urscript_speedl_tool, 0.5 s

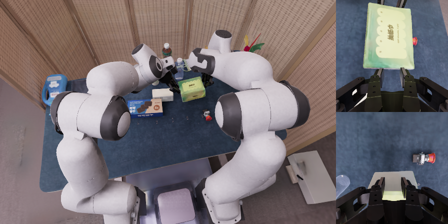R 184 909 648, -10 99 -3, 20 -1 -98, 30. L 34 918 615, 55 83 -8, 19 -22 -96, 30. Camera 1101, -2 89 46, 100 2 0

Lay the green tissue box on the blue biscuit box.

speedl(in_tool([-0.136, 0.003, -0.023, 0.00, 0.00, 0.06]), a=5) # right
rq_move(165) # right
speedl(in_tool([-0.094, 0.002, -0.101, -0.02, -0.02, 0.05]), a=5) # left
rq_move(166) # left
